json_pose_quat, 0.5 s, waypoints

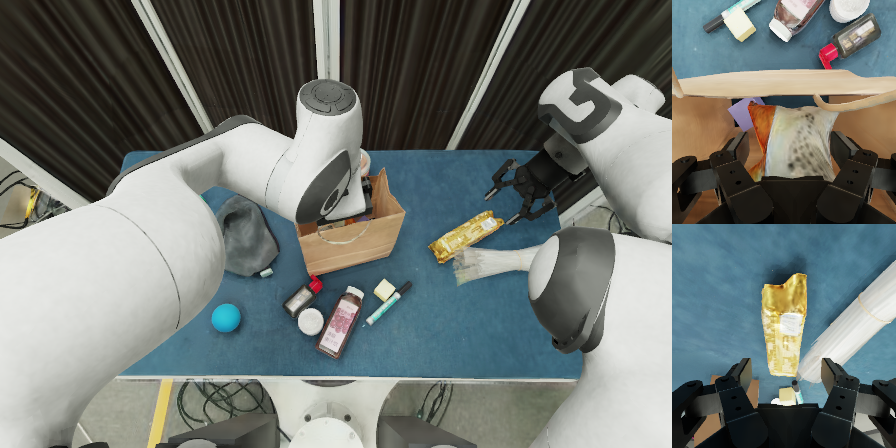R 553 -399 116, -31 49 -81, -85 -53 1, 62. L 496 -26 207, -1 -1 -100, -26 97 -1, 71. Camera 182 -44 885, 39 2 -92, 2 -100 -2
{"right": {"position": [0.553, -0.399, 0.116], "rotation": [0.145, -0.833, 0.463, 0.267], "gripper": 0.062}, "left": {"position": [0.496, -0.026, 0.207], "rotation": [0.004, 0.129, -0.992, 0.003], "gripper": 0.071}}

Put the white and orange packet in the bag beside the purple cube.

{"right": {"rotation": [0.147, -0.833, 0.463, 0.266]}, "left": {"position": [0.498, -0.027, 0.145], "rotation": [0.005, 0.129, -0.992, 0.003], "gripper": 0.033}}
